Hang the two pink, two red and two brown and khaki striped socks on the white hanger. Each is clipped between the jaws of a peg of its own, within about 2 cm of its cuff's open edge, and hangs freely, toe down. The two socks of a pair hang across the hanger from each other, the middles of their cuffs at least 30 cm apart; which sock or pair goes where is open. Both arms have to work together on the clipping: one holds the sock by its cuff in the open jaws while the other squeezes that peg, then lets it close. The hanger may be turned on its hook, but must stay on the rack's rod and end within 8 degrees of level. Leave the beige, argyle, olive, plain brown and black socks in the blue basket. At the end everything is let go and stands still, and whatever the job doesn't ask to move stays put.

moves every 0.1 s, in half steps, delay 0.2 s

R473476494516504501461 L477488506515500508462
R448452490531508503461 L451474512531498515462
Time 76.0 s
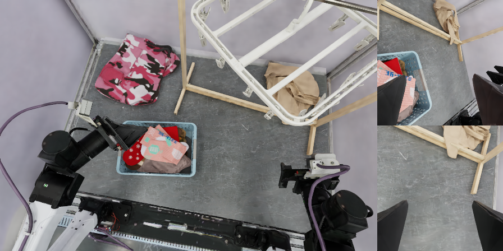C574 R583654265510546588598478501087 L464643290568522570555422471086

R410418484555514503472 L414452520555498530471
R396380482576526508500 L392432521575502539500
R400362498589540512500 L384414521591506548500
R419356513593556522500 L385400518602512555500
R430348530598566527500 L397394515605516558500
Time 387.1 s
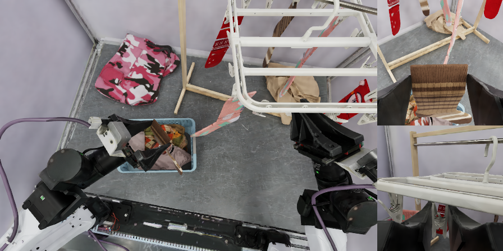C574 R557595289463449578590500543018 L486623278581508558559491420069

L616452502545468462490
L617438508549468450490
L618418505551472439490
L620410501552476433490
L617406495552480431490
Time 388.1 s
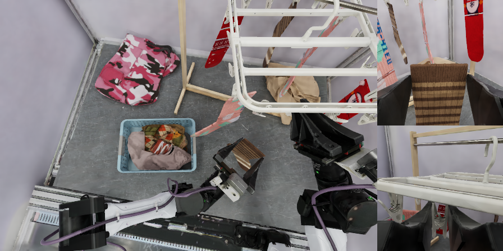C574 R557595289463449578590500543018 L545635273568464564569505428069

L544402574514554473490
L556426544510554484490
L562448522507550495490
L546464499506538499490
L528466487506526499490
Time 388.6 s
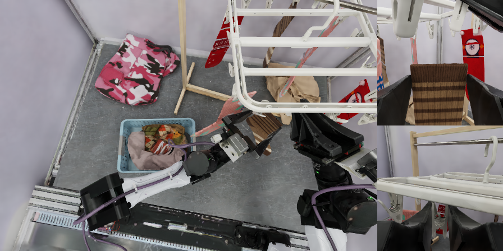C574 R557595289463449578590500543018 L553622291570447548556497417069

L512470484506518499490
L504464489508510497490
L501462492507508495490
L499460494507506495490
L497464494507504495490
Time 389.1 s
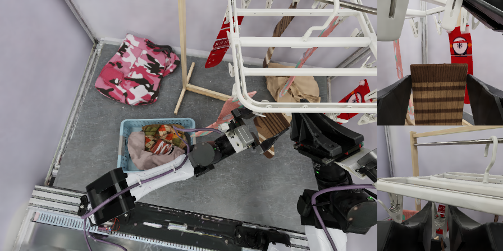C574 R557595289463449578590500543018 L558622290576448540545498411069

L496476499
L496488503
L495492505
L495492505
L497494505
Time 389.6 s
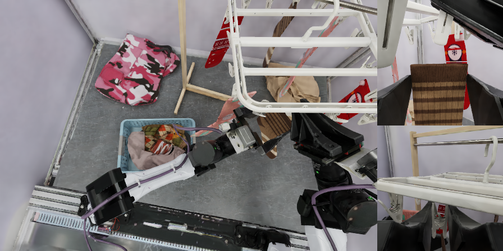C574 R557595289463449578590500543018 L559618289576446536542499409069

L496494503
L498494500
L498496500
L498496500
L498496500
L498496500
L498496500
L498496500
L498496500
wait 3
L490484500
L484470503
L484470503
L482468501
L486468500
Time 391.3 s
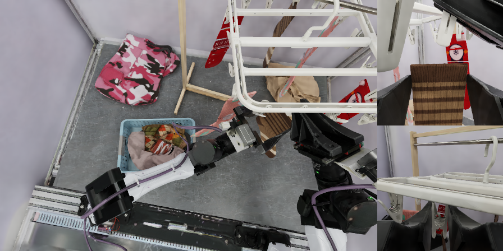C574 R557595289463449578590500543018 L558618290576447536543500410069

L489474498
L491474497
L491472497
L491468497
L491466497
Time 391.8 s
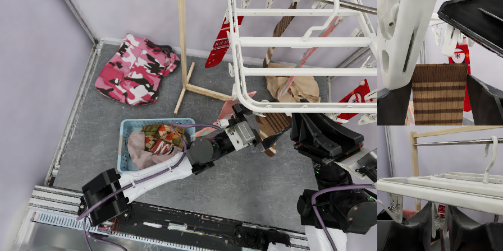C574 R557595289463449578590500543018 L557615290576447537543500410069

L494468499
L494470499
L494474499
L493480497
L491482497
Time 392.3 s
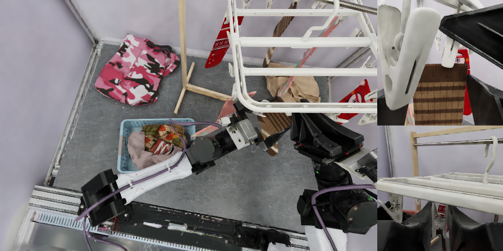C574 R557595289463448577590500543018 L557612291576446537543500410069

L491482497
L491482497
L491482497
L491482497
L491484497
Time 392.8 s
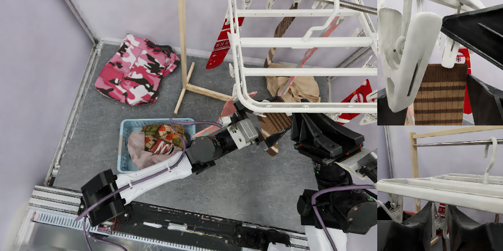C574 R557595289464448577590500543018 L557612291576447537543500410069

L494484499
L494486499
R500504502 L496488499
R500504500 L496488499
R500504500 L498492498
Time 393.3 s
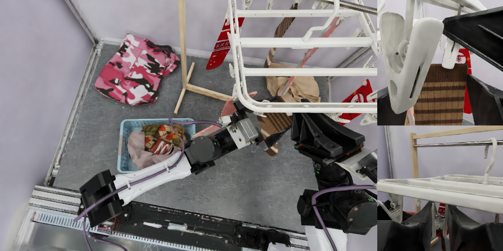C574 R557594288464448577590500543018 L557611291576447537543500410069

R500504500
R500504500 L502506498
R500504500 L506512499
R500504502 L506514499
R500504502 L506514499
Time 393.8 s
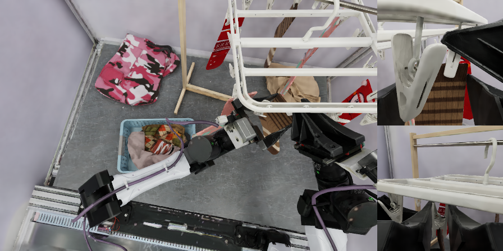C574 R557594288464448577590500543018 L556608291575444536544500410069

R500504500 L506514499
L506514499
L506514499
R500504500500500500528 L506514499
R500504500500500500528 L506514499
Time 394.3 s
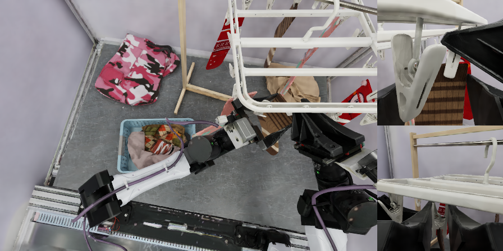C574 R557594288464448577590500543018 L556608290575444536544500410069

R500504500500500500524 L506514499
L506514499
L504514501
L504512501
L504512501
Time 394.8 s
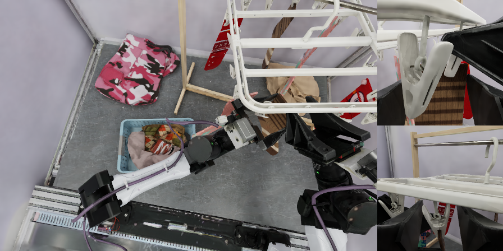C574 R557595288463448577590500543045 L556608290575444536544500410069

L504512501
R502496500 L504512501
R511502478 L504512501
R522510458 L504508501
R532524432498500500500 L502506502
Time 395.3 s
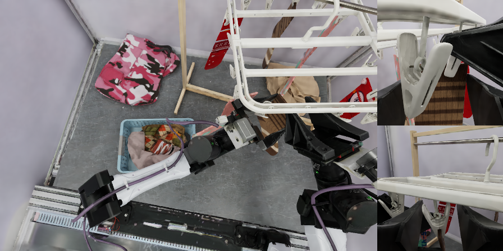C574 R557595289463449578590500543045 L556608290575445536543500410069

R533530416498498498500 L502504502
R531540406493494497500 L502514502
R527552404491490495500 L503524504
R520550420489488498500 L501534506
R508544436488484498500 L501536506
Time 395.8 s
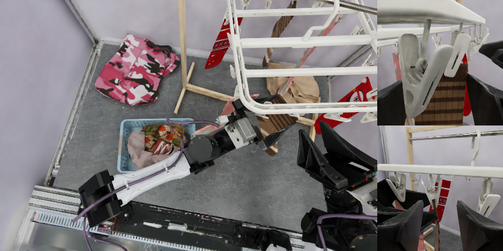C574 R566601275467449580593499537045 L556610291576446537543500410069

R492524461490482500500 L503534504
R485516480492484501500 L503534506
R480506491494486501500 L501524506502500498516
R487504496496492503500 L501516504502500498516
R494504501496494503500 L501508504502500498514
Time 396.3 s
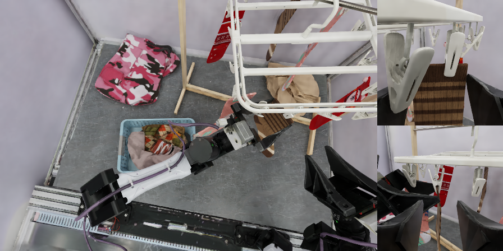C574 R569606264464453580592498540045 L556615291576447537543499410070

R496504503496496503500 L499504504
R498504502 L499504506
R501504504 L499506506
R503504504 L499506506
R503504504 L499504506
